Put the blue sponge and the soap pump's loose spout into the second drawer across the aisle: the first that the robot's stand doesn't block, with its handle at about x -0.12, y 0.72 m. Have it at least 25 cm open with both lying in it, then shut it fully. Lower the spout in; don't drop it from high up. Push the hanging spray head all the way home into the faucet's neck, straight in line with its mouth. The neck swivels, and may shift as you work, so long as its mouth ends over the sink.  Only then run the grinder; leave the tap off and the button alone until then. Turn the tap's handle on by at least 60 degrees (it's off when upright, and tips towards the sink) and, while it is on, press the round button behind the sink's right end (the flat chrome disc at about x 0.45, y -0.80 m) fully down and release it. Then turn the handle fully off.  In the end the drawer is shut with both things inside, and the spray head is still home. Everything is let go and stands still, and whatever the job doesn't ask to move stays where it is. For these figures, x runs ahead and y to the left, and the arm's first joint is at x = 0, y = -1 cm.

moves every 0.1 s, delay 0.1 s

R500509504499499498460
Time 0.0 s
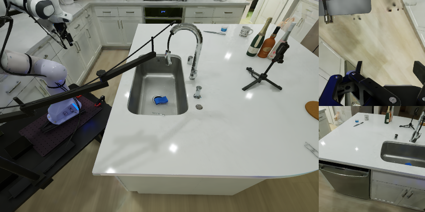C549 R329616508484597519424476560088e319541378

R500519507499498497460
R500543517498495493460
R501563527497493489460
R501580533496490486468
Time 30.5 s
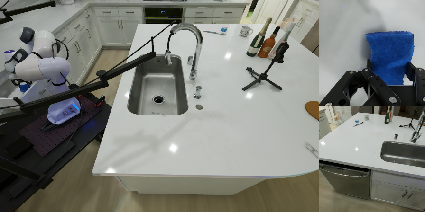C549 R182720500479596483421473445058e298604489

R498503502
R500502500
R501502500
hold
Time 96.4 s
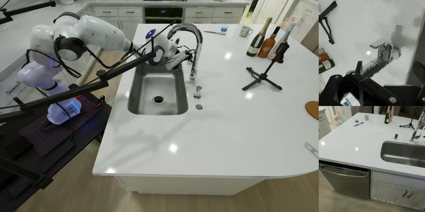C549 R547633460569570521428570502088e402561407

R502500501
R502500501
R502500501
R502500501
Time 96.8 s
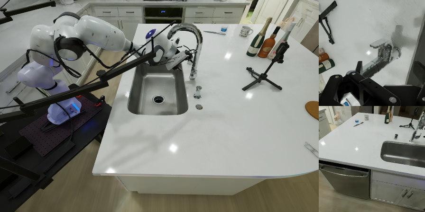C549 R547633460569570521428570502088e402561407

R502500501
R502500501
R502500501
R502500501
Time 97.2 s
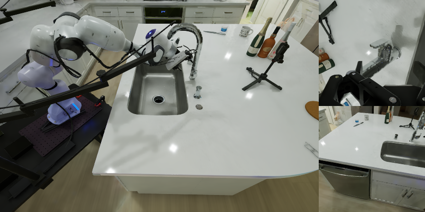C549 R547633460569570521428570502088e402561407

done
